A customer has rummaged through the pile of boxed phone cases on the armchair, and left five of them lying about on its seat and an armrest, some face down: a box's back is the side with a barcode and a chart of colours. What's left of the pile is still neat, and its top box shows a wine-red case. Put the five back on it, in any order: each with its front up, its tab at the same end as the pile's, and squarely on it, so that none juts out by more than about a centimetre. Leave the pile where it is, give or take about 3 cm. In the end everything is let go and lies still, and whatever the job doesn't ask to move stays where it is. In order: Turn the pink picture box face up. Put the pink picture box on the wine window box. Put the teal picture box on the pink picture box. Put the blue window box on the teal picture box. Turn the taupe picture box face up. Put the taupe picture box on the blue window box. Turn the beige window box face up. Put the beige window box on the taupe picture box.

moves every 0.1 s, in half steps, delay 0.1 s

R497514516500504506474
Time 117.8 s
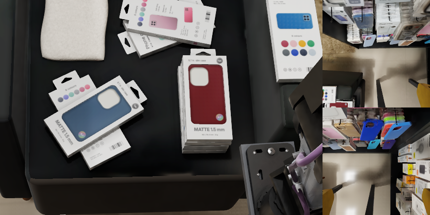C567 R643656199545589504510499401093 L632656325548588504508500400093

R492528532499506512474
R485546551497510518486
R477556557495516520500
R475554553493520520500
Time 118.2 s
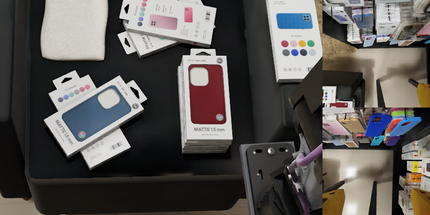C567 R642660206540592505512500401068 L632656325548588504508500400093

R472548549489522513500
R468544546486524509500
R461546550484524509500
R472530531486522503500
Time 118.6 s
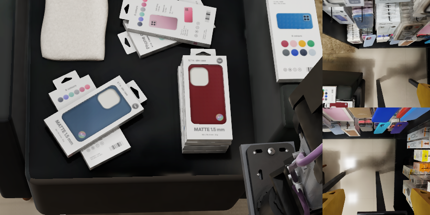C567 R637669217531595499509496401068 L632656325548588504508500400093

R469526528486522499500
R462530530484520497500
R450538544482516495500
R460526530484514493500
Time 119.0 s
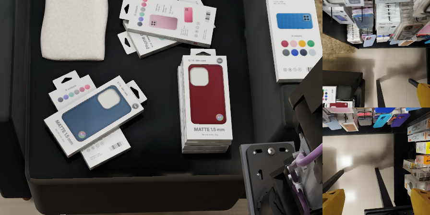C567 R632675226528596492506490401068 L632656325548588504508500400093

R461520522487516487500
R459516524489514483500
R446522533487510481500
R459514524491510484500
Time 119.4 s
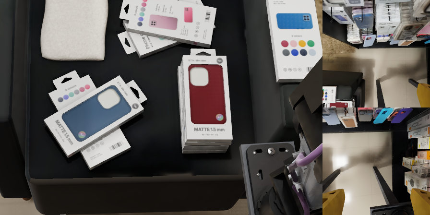C567 R624680234530594487506484401068 L632656325548588504508500400093

R459510518495510480500
R455512520497508476500
R441516527497502474500
R457508520499504476500
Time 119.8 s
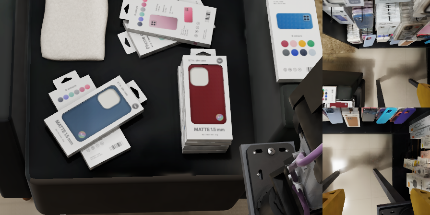C567 R615684241536592486508482402068 L632656325548588504508500400093

R459506516505504476500
R455506516507502474500
R441512523509496474500
R457506516509498478500
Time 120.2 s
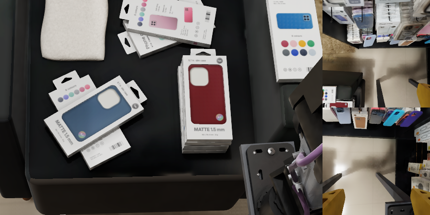C567 R605686248544589490512483402068 L632656325548588504508500400093

R459506512515500479500 L494506510
R453508512517498479500 L489514517
R437512517519490479500 L485518523
R455504512517494483500 L489506517
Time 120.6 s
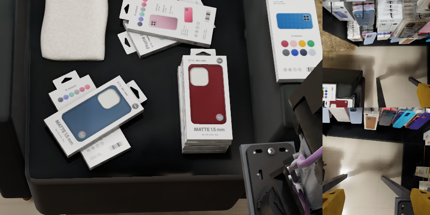C567 R594689252550587499519489402068 L631658326545589505510500400093

R457506510521496485500 L483506523500500492500
R453508510523494487500 L478512531500498492500
R437514513525488487500 L470522543500496494500
R455508510522492491500 L480514531500500494500
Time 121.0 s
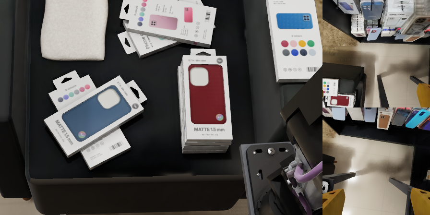C567 R583692255551585511527497404068 L627663332543590506515500401093

R457510510524494493500 L480516535500496494500
R451514512524494495500 L478520539500492494500
R435518513526488495500 L467530550500484498500
R453514512522492495500 L476518537500490496500
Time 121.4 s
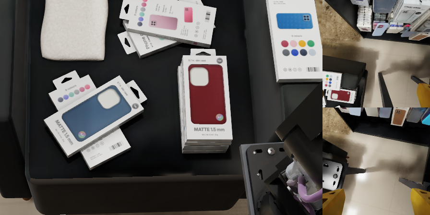C567 R574695257550584522533506406068 L623668339540591508521500402093

R455518516522494497500 L478518539502488496500
R451522518524494497500 L474522543502484498500
R435528521526488499500 L465532552500478500500
R453522518522492499500 L474520541500484500500
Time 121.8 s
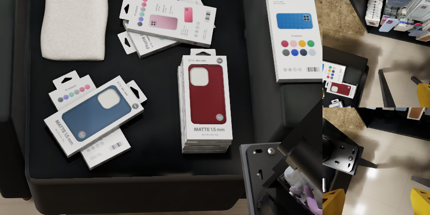C567 R563698259544583535539517410068 L618674346536592512531500405093

R455520526524496501500 L474522543502484500500
R450522532528496501500 L470528547502482502500
R436528537530492502500 L459542556498476506500
R452522530524494501500 L468532546500482504500
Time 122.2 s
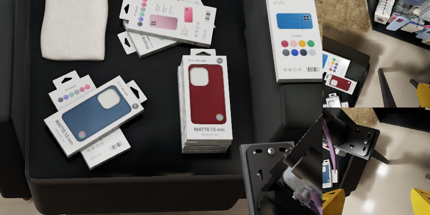C567 R550703263537580547544529415068 L611680354533593515545499410093

R454518538528498503500 L466534546500482506500
R452516546530500504500 L460538548500480506500
R441524551532498504500 L449546556498474508500
R456518542528498501500 L462538544498480508500
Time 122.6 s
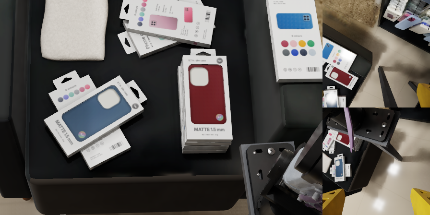C567 R541707268531576556545540420068 L605686361528595517556499417093

R455512550530502504500 L460536542498480508500
R455512558532504504500 L454536542498478506500
R447516567534504504500 L440546547496472508500
R453506558530502504500 L452538536496480508500
